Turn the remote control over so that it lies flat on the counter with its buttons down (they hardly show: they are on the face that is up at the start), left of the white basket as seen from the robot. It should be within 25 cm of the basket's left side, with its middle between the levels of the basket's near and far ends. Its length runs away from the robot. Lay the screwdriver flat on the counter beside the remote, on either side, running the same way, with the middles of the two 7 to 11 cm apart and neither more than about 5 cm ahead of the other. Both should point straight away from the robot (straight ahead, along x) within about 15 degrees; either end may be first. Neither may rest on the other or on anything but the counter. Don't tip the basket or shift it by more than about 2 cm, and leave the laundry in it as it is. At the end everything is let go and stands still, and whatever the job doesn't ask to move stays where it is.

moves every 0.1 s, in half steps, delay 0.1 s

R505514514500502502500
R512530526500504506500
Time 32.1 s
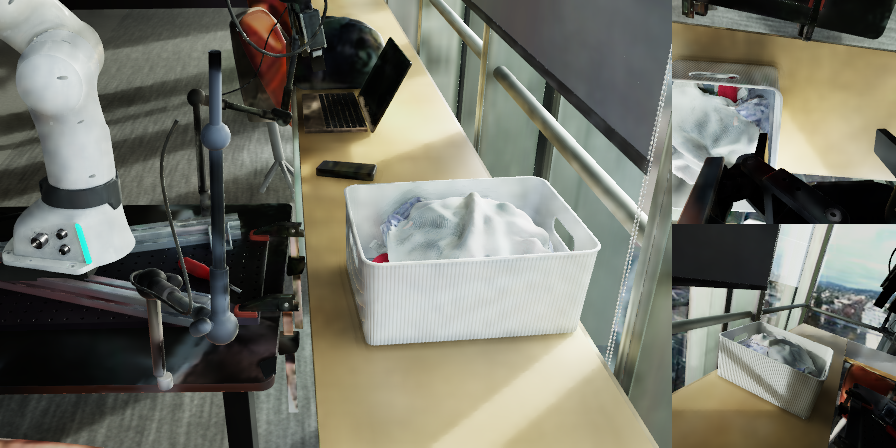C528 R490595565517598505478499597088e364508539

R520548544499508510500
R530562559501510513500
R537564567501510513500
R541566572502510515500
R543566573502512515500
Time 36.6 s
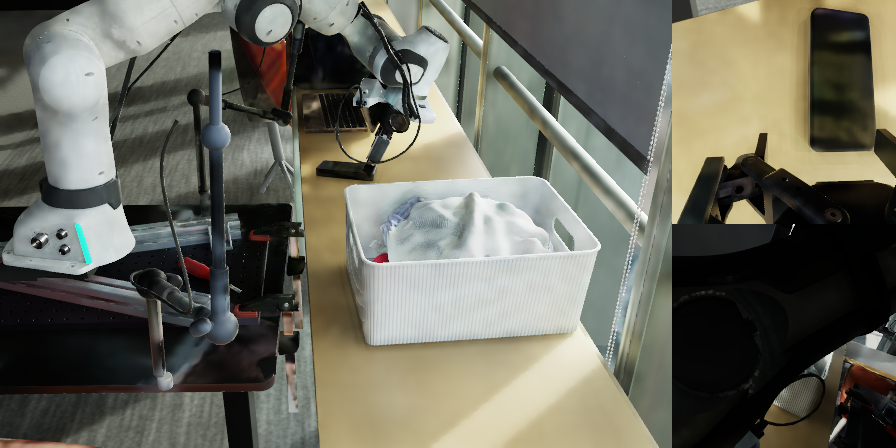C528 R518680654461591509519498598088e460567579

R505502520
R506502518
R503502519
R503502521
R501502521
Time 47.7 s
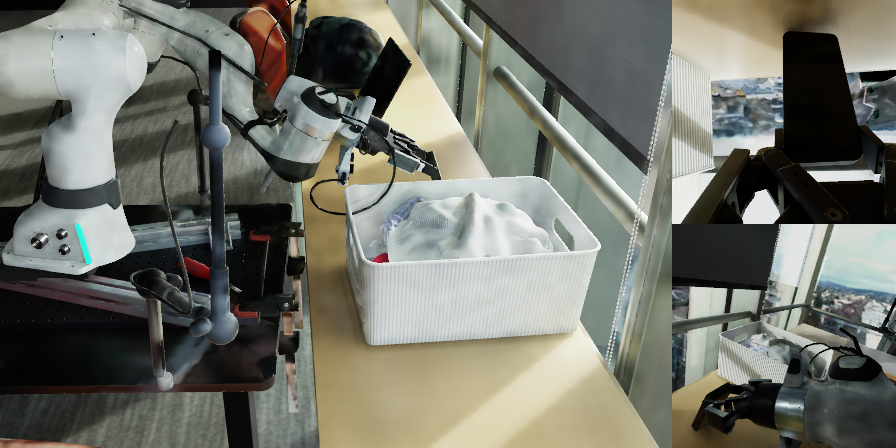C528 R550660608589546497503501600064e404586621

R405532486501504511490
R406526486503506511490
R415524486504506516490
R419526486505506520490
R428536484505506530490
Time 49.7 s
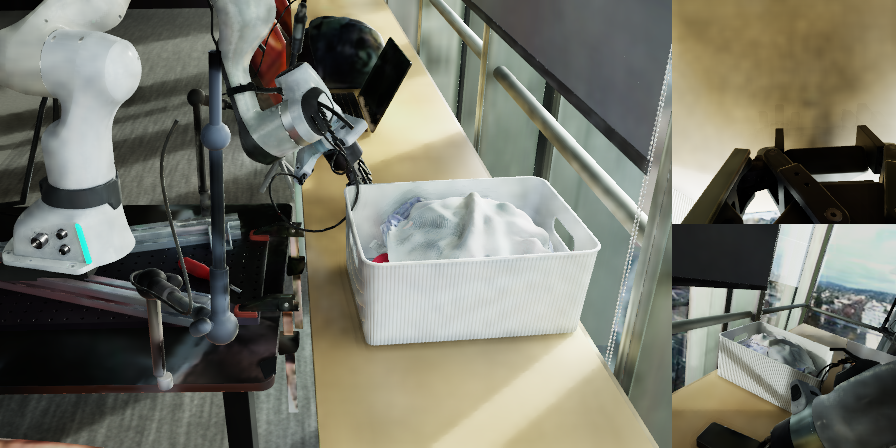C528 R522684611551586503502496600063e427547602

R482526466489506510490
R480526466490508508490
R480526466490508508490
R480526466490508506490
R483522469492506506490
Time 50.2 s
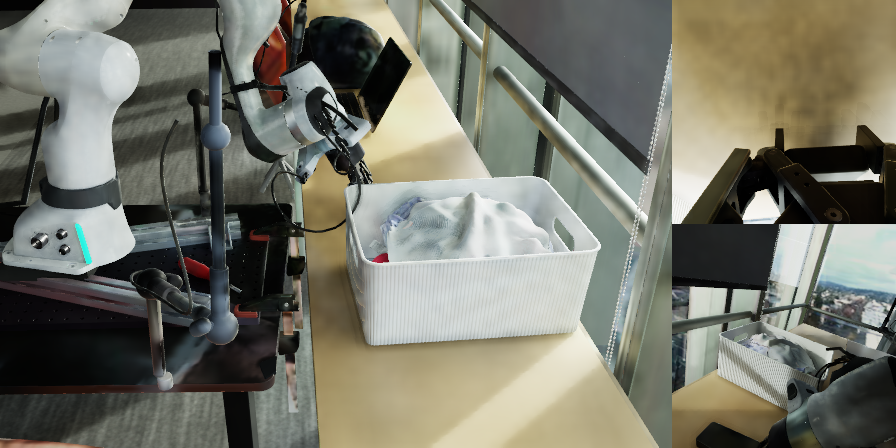C528 R522685611548587502502497600063e429545600

R486516476495506503490
R490512483498506501490
R492506490
R497504495
hold
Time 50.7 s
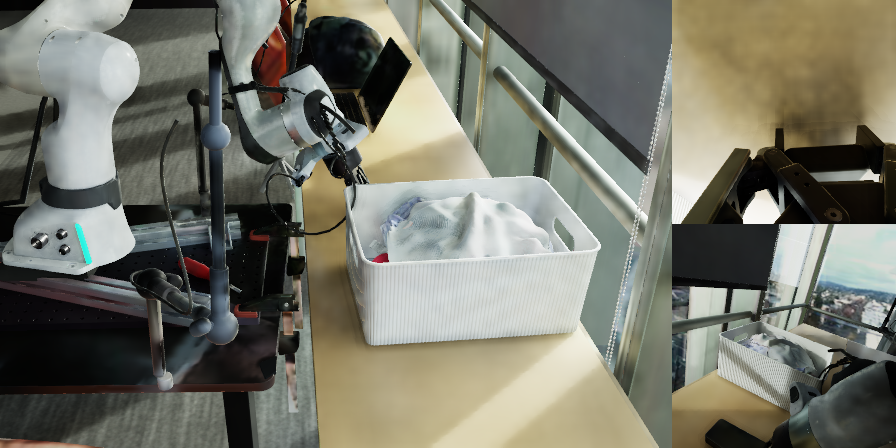C528 R520687607546589498504500600063e430545599

hold
R503500505
R503500503
R504500501
R506498500
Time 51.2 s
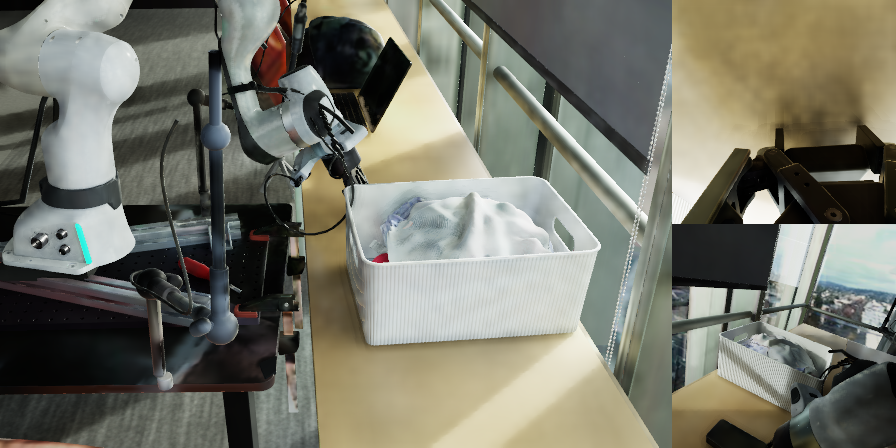C528 R519688607546589498505500600063e429545600

R506498500
R506498501
R506498501
R503498503
R503498503
R503498505
R503500505
R503500505
hold
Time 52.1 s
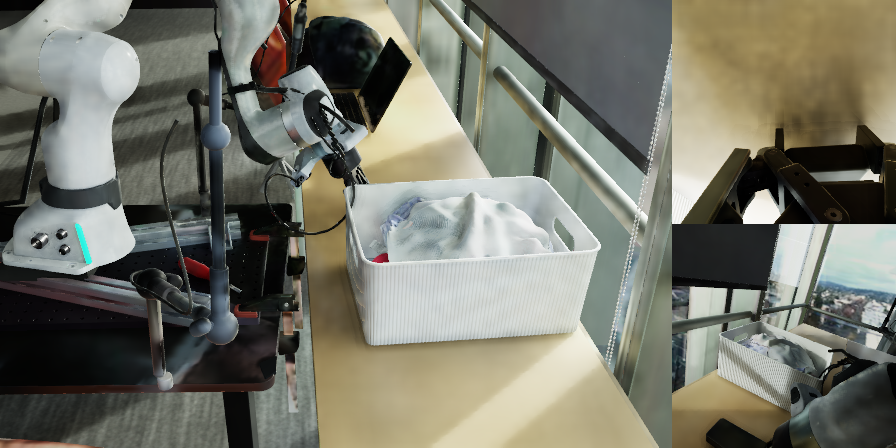C528 R520687607547588497505501600063e429545600

hold
hold
hold
R500502500500500500525
R500502500500500500525
R498500501500498500525
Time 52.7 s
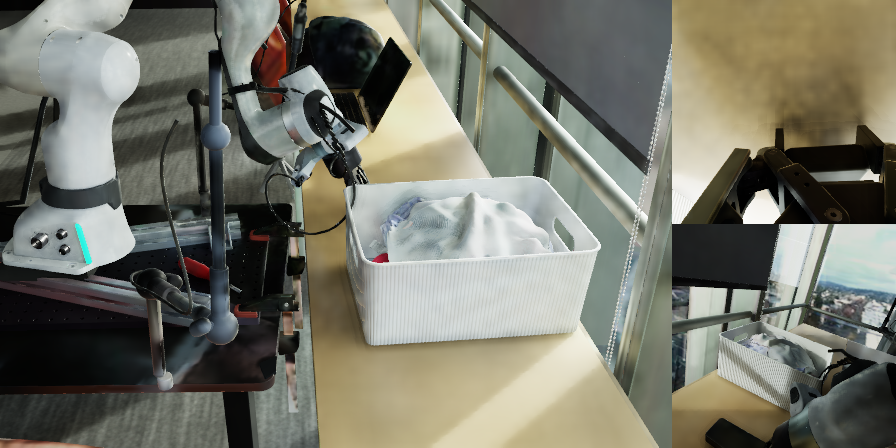C528 R520687607547588497505500600066e429546600

R498500501500498502519
R498502500500498502510
hold
hold
hold
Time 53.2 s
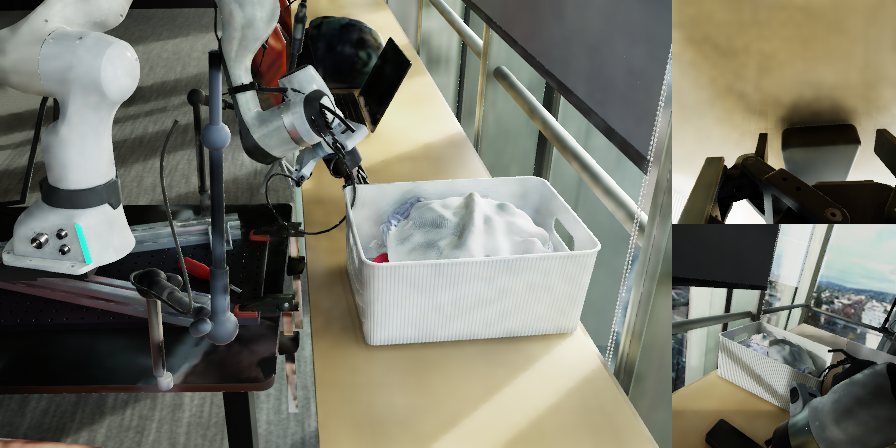C528 R520687607547588498505500600088e429546600

hold
hold
hold
hold
hold
R493476502503504505500
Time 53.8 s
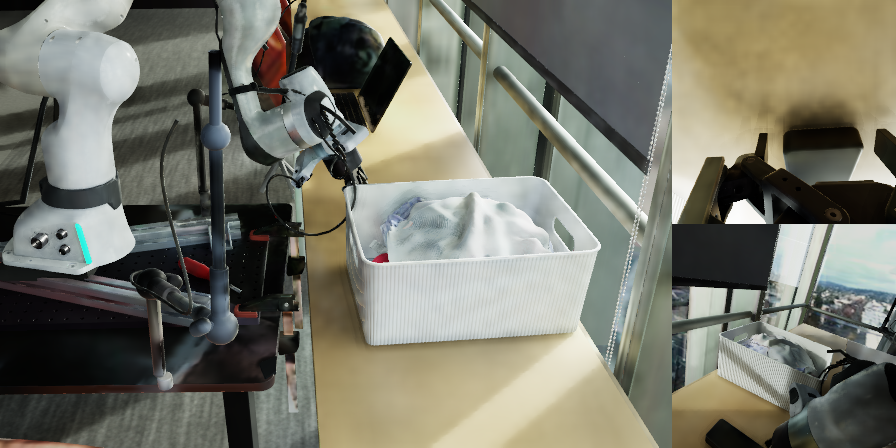C528 R520688607547588498504500600088e430545599

R485456502504506509500
R469416498507512520500
R455382491510518527500
R425364471512522534500
R397360449513522536500
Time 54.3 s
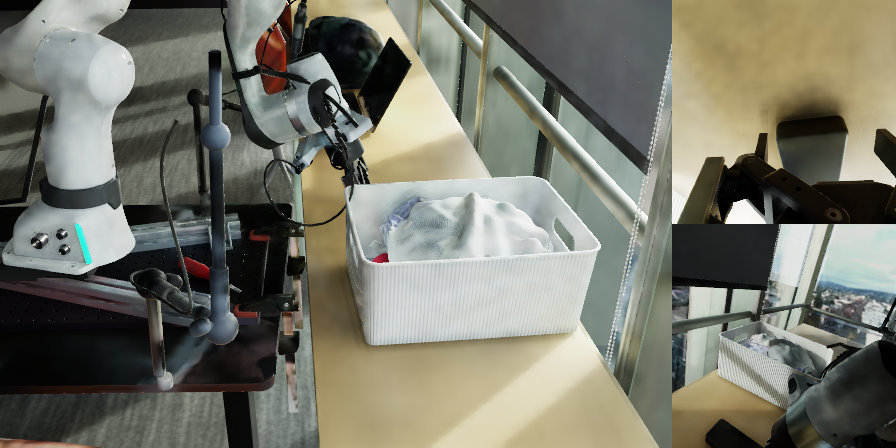C528 R518681609538592499510497599088e433535587

R404398449509514529500
R392432446506512526500
R386460446506512526500
R379474447505514528500
R402482456502512523500
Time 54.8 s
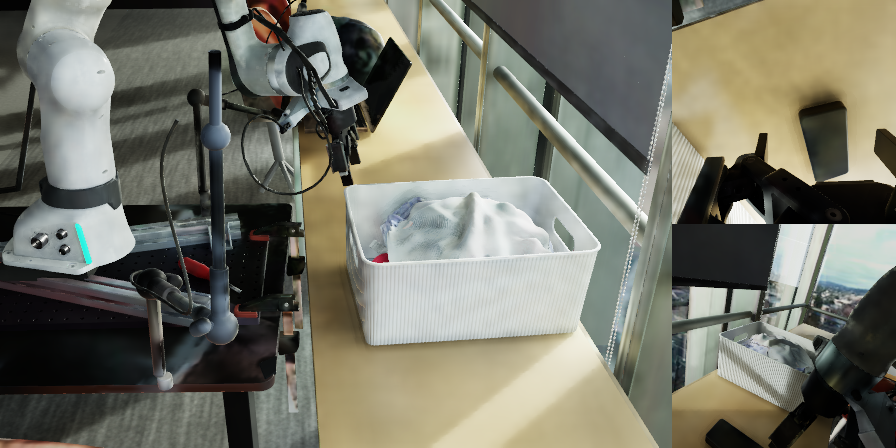C528 R507664602524597503520492598088e429516561

R405478451502512523500
R402476446504514524500
R394474440506516526500
R412478449503512521500
R411480444503512521500
